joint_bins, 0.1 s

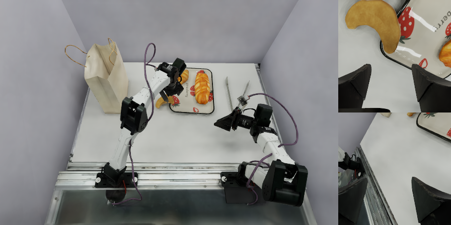R joints -11 62 28 -3 -71 10, 239 -186 165, 43 88 -20, 57 -44 -70, 70. L joints -34 135 135 -76 -12 -65, 418 32 121, 31 4 -95, 53 -84 13, 63. Camera -168 64 963, 50 -1 -87, -1 -100 1

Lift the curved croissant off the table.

128 128 128 128 128 128 203 128 128 129 128 128 128 181
